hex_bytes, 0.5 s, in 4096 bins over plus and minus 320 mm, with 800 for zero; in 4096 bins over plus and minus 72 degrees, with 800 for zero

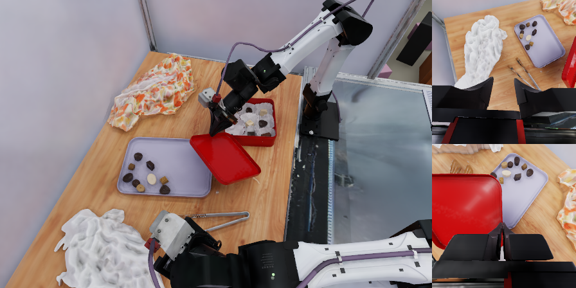R -19 695 509, -70 53 -48, -57 -1 82, 2. L -82 599 130, -69 56 46, 52 -6 85, 50. Camera 817, -1 83 55, 100 1 0

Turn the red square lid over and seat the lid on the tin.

8B59A482B688AC4846FFF7F6AE79D24DE9B77B96A3
